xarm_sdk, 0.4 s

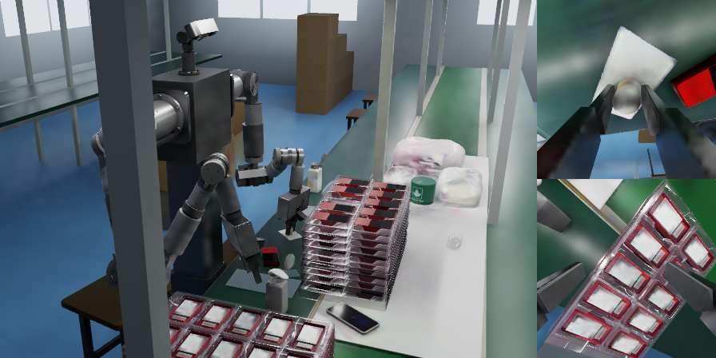R 381 -421 250, 30 0 -95, 61 -77 19, 80. L 275 230 68, -11 3 -99, -26 -97 0, 26. Camera 857 -1616 978, -32 88 -34, 94 34 0
right.set_servo_cartesian([381.1, -421.5, 249.8, 168.6, -13.6, 40.8])
right.set_gripper_position(850)
left.set_servo_cartesian([275.4, 230.1, 67.9, -180.0, 6.6, -15.0])
left.set_gripper_position(273)

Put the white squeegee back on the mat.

right.set_servo_cartesian([382.0, -422.3, 251.7, 168.6, -13.6, 40.9])
left.set_servo_cartesian([282.0, 255.1, 60.7, -180.2, 6.5, -15.0])
left.set_gripper_position(0)
